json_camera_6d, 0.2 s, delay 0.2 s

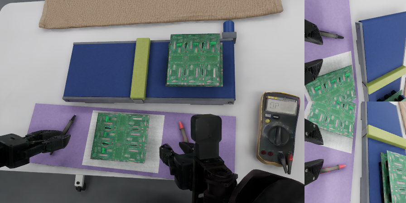R 55 111 699, -22 -19 96, 98 -5 22, 31. L -240 93 761, 60 -14 79, 80 17 -58, 32. Camera 752, -17 -35 -92
{"right": {"position": [0.055, 0.111, 0.699], "rotation": [-0.006, -0.980, -0.199, 0.975, -0.050, 0.215], "gripper": 0.031}, "left": {"position": [-0.240, 0.093, 0.761], "rotation": [0.052, -0.976, -0.213, 0.799, 0.169, -0.577], "gripper": 0.032}}

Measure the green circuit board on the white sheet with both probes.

{"right": {"position": [0.074, 0.120, 0.698], "rotation": [-0.191, -0.956, -0.222, 0.978, -0.206, 0.045], "gripper": 0.038}, "left": {"position": [-0.260, 0.103, 0.768], "rotation": [0.203, -0.932, -0.301, 0.851, 0.320, -0.416], "gripper": 0.038}}
